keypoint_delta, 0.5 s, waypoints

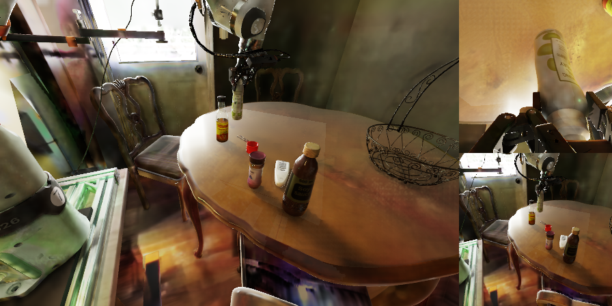R 46 200 856, -19 94 28, -83 -1 -56, 52. Camera 414, 1 55 83, 100 -1 0

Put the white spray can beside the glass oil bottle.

R502500488469499480534500526
